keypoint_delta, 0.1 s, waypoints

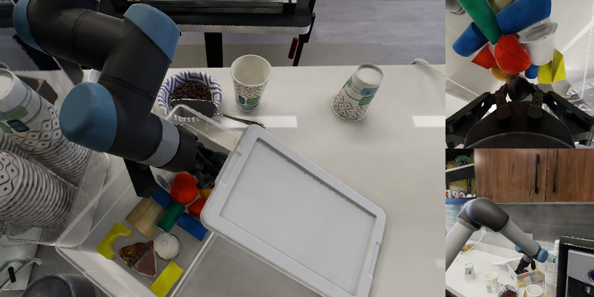R -25 530 233, 49 86 15, -46 11 88, 52. Camera 579, -1 89 45, 100 1 0

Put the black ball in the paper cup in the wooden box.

R476442493482504535519495465
